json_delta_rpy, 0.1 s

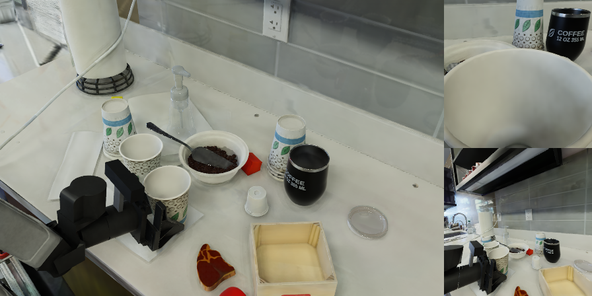R 342 35 22, 97 -3 -22, -3 -100 0, 65. Camera 41 -487 696, 50 59 -64, 77 -64 0

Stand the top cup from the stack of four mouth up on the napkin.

{"arm": {"grip": 0.86}}
